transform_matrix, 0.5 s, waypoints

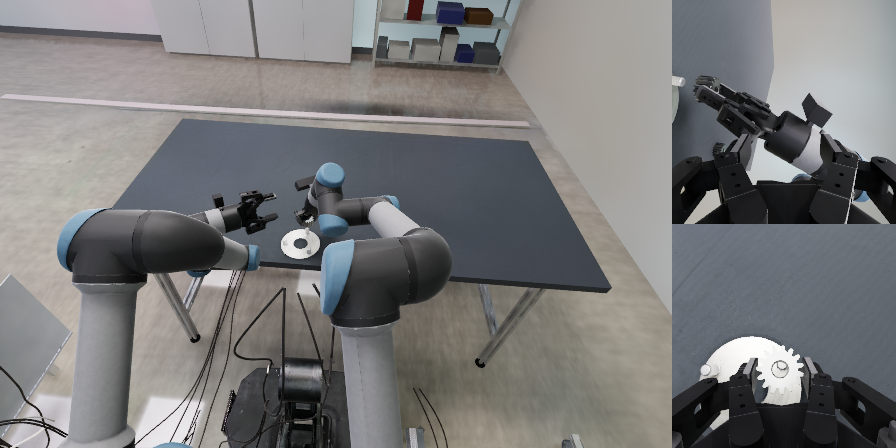R 775 122 88, 29 29 -91, 59 -80 -6, 40. L 696 219 209, 56 -83 -8, 17 2 98, 62. Camera -82 -15 947, 70 3 -71, 8 -100 3
right matrix: 0.751 0.594 0.289 0.775 0.524 -0.802 0.287 0.122 0.402 -0.064 -0.913 0.088; gripper: 0.040
left matrix: 0.814 0.172 0.556 0.696 0.560 0.023 -0.828 0.219 -0.155 0.985 -0.077 0.209; gripper: 0.062

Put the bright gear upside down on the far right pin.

right matrix: 0.685 0.647 0.334 0.778 0.581 -0.762 0.285 0.124 0.439 -0.001 -0.899 0.073; gripper: 0.000
left matrix: 0.813 0.172 0.556 0.696 0.561 0.023 -0.828 0.219 -0.155 0.985 -0.078 0.209
